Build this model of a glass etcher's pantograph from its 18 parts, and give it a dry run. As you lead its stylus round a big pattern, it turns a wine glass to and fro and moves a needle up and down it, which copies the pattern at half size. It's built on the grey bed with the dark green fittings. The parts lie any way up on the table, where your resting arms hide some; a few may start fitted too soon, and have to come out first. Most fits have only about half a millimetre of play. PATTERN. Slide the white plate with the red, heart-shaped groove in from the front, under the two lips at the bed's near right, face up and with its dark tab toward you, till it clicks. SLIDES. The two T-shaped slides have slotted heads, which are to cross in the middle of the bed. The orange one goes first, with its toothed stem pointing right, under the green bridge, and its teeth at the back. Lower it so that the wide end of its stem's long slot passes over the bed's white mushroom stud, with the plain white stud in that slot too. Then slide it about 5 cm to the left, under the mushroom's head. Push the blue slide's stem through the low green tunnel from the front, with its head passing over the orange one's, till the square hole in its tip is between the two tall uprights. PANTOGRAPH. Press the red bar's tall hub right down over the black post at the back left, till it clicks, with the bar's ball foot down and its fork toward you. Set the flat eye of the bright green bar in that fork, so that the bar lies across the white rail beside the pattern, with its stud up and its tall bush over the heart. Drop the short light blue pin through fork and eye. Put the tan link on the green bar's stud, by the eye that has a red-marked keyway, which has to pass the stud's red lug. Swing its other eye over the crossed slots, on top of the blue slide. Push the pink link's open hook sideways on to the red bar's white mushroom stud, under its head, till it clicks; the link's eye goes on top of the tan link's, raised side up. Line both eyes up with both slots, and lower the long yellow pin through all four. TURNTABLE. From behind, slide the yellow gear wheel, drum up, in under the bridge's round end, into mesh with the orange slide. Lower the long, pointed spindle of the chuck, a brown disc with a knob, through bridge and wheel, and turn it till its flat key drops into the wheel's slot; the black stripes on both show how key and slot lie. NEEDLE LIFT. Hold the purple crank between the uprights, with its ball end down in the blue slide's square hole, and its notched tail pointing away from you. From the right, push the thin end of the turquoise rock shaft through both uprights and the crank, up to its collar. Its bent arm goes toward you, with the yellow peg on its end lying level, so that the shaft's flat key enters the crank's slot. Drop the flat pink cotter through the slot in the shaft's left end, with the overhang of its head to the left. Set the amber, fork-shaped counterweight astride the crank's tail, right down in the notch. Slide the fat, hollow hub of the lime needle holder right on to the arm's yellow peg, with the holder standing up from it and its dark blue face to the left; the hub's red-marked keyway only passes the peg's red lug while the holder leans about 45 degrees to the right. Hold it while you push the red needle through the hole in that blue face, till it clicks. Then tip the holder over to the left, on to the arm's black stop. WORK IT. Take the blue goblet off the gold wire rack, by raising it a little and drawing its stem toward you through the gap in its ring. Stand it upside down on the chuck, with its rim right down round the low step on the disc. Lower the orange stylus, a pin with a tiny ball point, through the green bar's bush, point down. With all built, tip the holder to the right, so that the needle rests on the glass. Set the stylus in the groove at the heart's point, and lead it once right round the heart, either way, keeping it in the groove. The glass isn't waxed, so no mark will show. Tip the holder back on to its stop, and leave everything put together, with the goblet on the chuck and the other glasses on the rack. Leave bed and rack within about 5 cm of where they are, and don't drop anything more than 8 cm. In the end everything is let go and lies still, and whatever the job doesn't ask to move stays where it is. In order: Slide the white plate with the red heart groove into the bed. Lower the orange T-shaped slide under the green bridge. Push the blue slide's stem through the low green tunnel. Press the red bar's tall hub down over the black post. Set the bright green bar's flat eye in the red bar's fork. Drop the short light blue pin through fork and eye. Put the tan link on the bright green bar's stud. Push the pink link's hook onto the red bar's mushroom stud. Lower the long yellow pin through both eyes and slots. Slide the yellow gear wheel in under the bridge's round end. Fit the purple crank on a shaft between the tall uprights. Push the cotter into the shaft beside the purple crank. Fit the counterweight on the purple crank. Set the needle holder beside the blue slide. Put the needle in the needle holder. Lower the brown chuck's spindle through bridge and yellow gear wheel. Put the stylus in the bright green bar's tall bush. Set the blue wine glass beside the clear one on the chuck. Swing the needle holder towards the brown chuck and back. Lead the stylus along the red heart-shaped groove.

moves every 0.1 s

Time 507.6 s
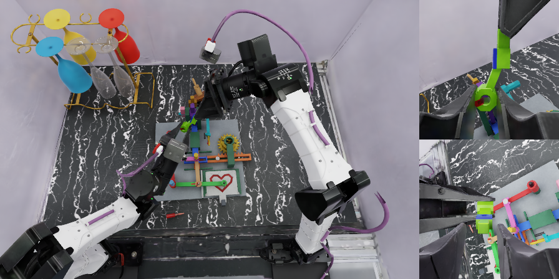C568 R490633324410543499524551582036 L484646320544478587589520460022

R498500503
R499500503
hold
hold
